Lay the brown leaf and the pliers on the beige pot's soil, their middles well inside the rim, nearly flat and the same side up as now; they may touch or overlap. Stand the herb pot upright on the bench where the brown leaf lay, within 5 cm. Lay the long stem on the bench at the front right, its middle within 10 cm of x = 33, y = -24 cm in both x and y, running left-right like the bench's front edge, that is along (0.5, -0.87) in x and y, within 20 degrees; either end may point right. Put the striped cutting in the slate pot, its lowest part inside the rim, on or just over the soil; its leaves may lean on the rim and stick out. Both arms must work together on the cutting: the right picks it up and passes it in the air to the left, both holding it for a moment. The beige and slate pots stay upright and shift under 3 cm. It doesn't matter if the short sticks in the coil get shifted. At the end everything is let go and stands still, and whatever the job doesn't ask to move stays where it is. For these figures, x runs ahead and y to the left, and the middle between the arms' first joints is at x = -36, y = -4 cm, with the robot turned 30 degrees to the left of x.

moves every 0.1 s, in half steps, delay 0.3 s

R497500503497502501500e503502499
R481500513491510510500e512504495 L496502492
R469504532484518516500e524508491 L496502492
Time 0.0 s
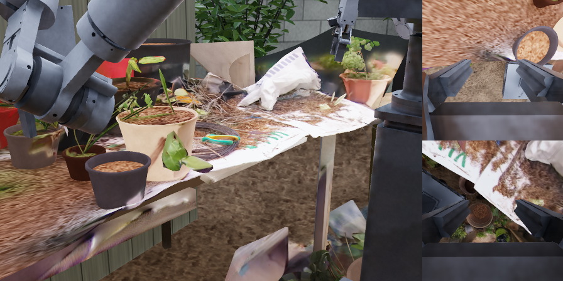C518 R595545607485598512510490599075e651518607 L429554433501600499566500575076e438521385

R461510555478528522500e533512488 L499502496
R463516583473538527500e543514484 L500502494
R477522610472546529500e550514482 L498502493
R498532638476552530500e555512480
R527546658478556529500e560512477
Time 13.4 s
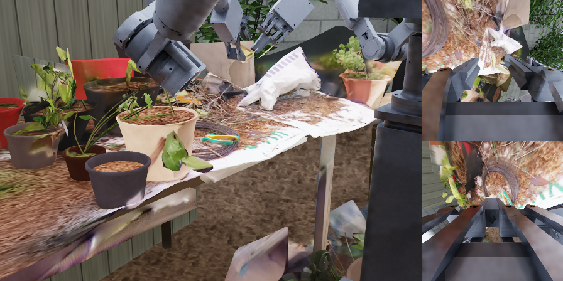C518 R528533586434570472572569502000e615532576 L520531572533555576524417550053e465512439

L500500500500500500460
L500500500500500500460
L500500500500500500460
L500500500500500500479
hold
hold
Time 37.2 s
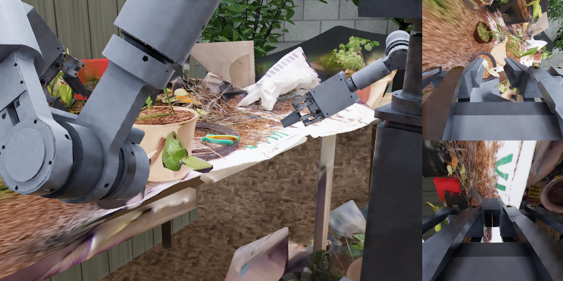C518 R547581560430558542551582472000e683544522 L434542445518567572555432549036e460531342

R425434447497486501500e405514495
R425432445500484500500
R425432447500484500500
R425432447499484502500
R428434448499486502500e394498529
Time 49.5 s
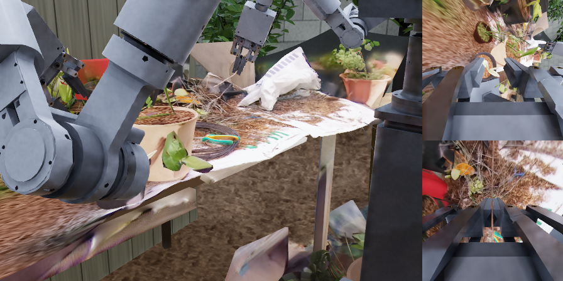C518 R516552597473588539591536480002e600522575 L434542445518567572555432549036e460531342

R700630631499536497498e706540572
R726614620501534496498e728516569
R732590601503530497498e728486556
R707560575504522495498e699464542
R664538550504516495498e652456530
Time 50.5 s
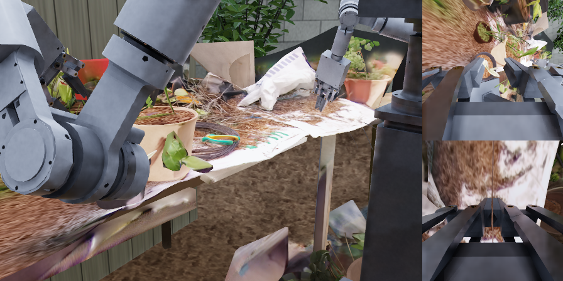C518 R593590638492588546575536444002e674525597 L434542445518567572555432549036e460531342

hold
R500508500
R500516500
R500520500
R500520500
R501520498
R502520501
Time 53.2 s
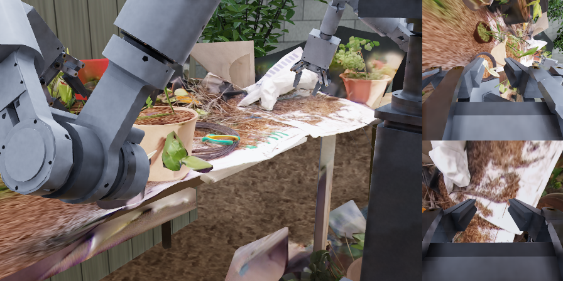C518 R572569617486586549588534466060e648527599 L434542445518567572555432549036e460531342

R495496496
hold
hold
hold
R488506492501494498500e490502497
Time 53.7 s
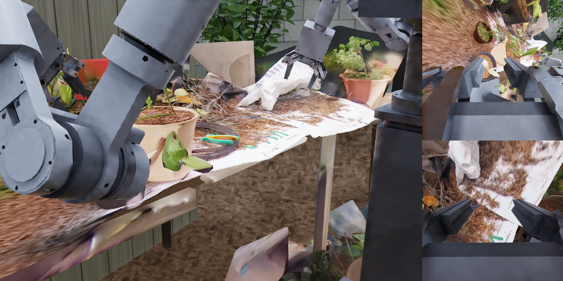C518 R566564612483586549590533472068e638526598 L434542445518567572555432549036e460531342

R451520470500480494500e468504488
R407540437497462489500e442506477
R370552408498446487500e421506466
R348558384502434486500e405502457
R337558366509426486500e394496449
R339552358515422486500e390486444
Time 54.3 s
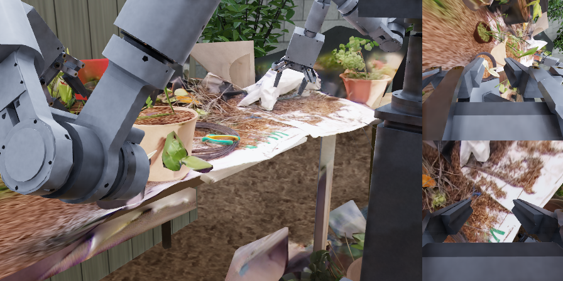C518 R553570604480587545596527491068e630526595 L434542445518567572555432549036e460531342

R352544365519424487500e394480443
R369534378522430490500e406476445
R391524400523440493500e422474450
R420516428520456496500e441478460
R452506459511474497500e466484476
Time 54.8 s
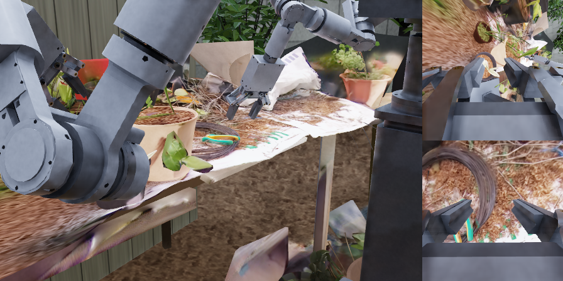C518 R514584570465586536582510557068e606524583 L434542445518567572555432549036e460531342

R481502486504490499500e486494491
R497500497
hold
hold
hold
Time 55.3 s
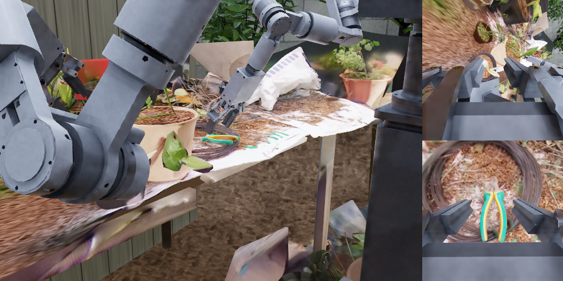C518 R499587556457584534562500579068e594520575 L434542445518567572555432549036e460531342

R497510503500504500500
R496520507500506500500
R494522513e510522474
R493522508500504500500e512526470
R493524508
R489522507
R489522509
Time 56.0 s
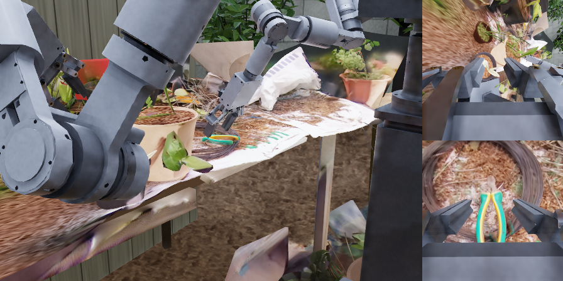C518 R498591559458583536564499576068e595522572 L434542445518567572555432549036e460531342

R491520510e507512483
R494512504e508514482
R500506500500500500461
R500500500500500500461
R500500500500500500470
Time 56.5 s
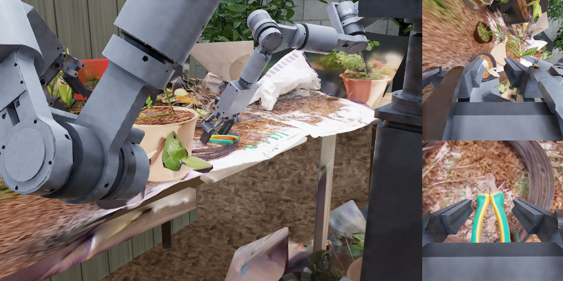C518 R496596561459583537566499575068e596525569 L434542445518567572555432549036e460531342

R500500500500500500482
R500500500500500500482
R500500500500500500482
R500480500
R500460500
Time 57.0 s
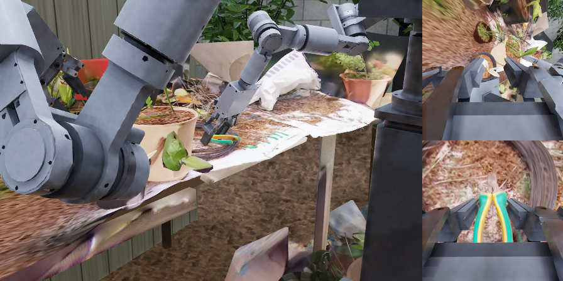C518 R495596561458583536565500576049e597526568 L434542445518567572555432549036e460531342

R497452501
R497450501
R500472500e498502493
R498492499e504508489
hold
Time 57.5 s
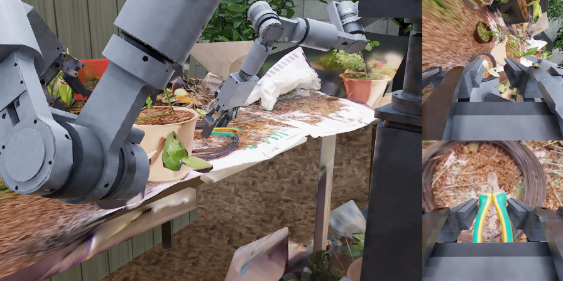C518 R496589560459584536565499576049e595524569 L434542445518567572555432549036e460531342

hold
hold
hold
R500478500500492500490
R500460500500486500490
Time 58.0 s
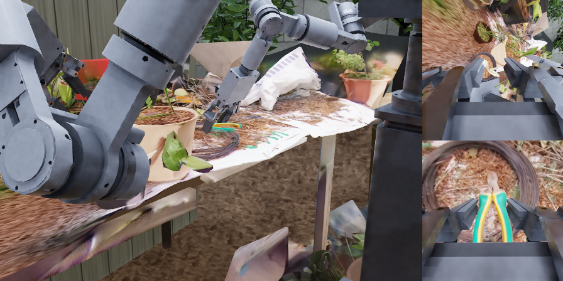C518 R496588561459584537566499575049e595524569 L434542445518567572555432549036e460531342

R493434489499476502490
R487414481501466503490
R472416455501464504490e487486506
R459426432499466504490e477490480
R470454444499478502490
R481476469499488502490
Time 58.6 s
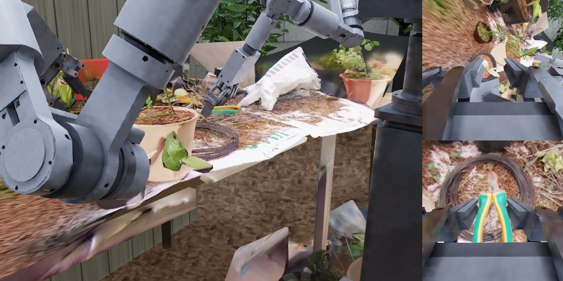C518 R494572557452583527547499588049e595521575 L434542445518567572555432549036e460531342

R486486477499490502490
R488486477500492500490e496510473
R488484479500492500490e496512467
R487486475499492502490
R488486477499492502490
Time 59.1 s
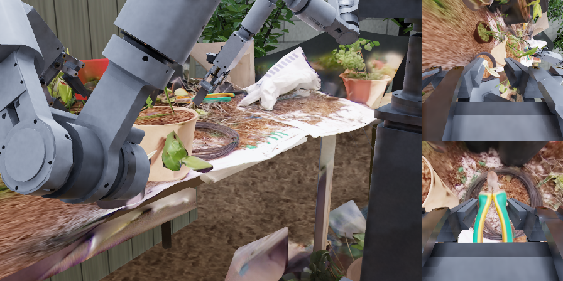C518 R488563547446582518532499595049e591519572 L434542445518567572555432549036e460531342

R488486477500492500490
R492490485e497508476
R490490484500494500490e499512470
R490490480499492502490
R489488475499492502490
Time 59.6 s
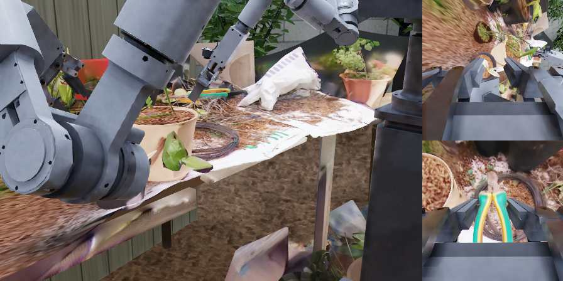C518 R484559541444582514524499597049e589519567 L434542445518567572555432549036e460531342

R486486477500492500490
R486484477500490500490
R486484477499490502490e494504473
R488486477499492502490e495506469
R489486475498494499490
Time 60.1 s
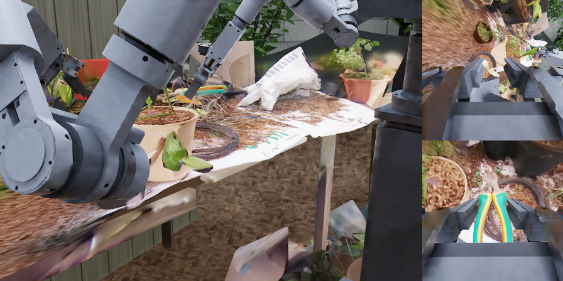C518 R482556535444582510517499599049e587519562 L434542445518567572555432549036e460531342

R492490485
R490490484499494502490
R488488479499490502490e495500482
R488486477500490500490e493498477
R488484477500492500490
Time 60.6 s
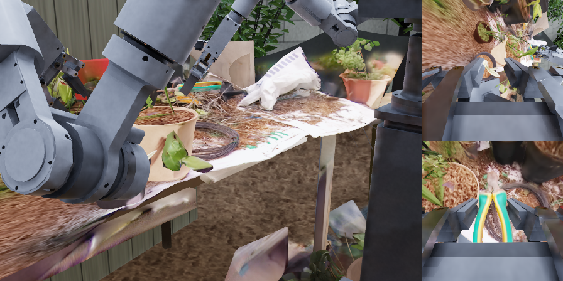C518 R479553531443582507511500599049e585518558 L434542445518567572555432549036e460531342

R488484477499492502490
R486486477499492502490
R486486477500492500490
R486484477500492500490
R492488485e495498482
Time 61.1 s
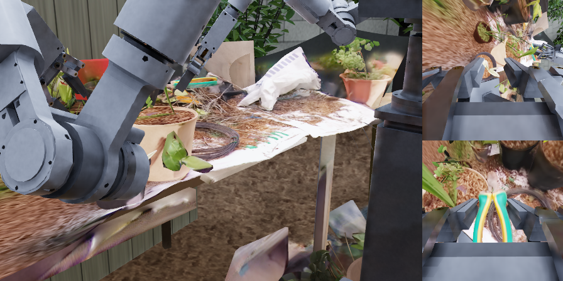C518 R476550525442581502503500600049e583517555 L434542445518567572555432549036e460531342

R492490485499494502490e496500480
R490488480499492502490
R488486477500492500490
R486486477500492500490
R486484477499490502490
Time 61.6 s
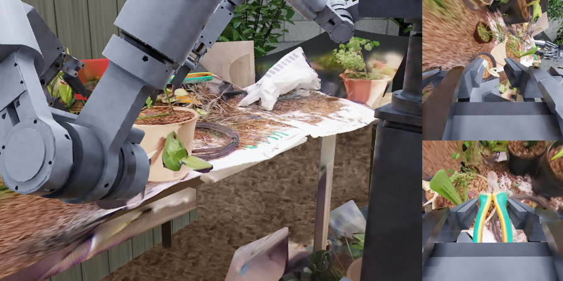C518 R473547521441581498496499600049e581515552 L434542445518567572555432549036e460531342

R488484477499490502490
R488484477500492500490e489490482
R486484477500492500490e488488477
R490490484
R492490485500494500490
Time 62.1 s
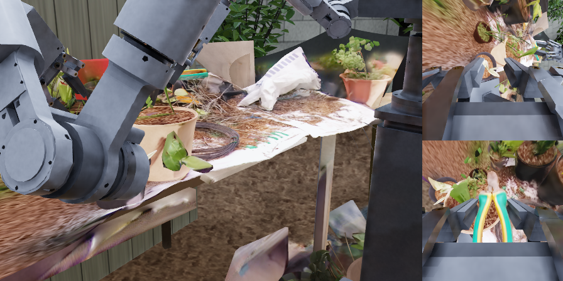C518 R470543515441581493488499599049e578512550 L434542445518567572555432549036e460531342

R490488480500492500490
R486484477499492502490
R488486479499492502490
R491488482500494500490
R491488482500494500490
